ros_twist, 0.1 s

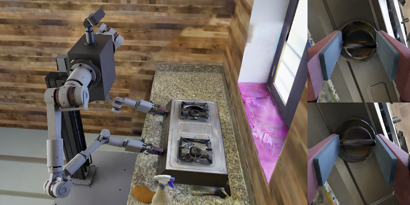R 393 -235 110, 94 14 -30, 33 -38 86, 40. L 392 128 112, 89 21 -40, 45 -33 83, 39. Camera 479 -1310 1176, -9 82 -56, 99 11 0

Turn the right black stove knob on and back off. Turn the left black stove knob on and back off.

right_twist: {linear: {x: -0.001, y: 0.012, z: 0.000}, angular: {x: -0.10, y: -0.01, z: 0.07}}
right_gripper: {position: 0.000}
left_twist: {linear: {x: -0.011, y: 0.012, z: -0.011}, angular: {x: 0.06, y: 0.00, z: 0.02}}
left_gripper: {position: 0.000}
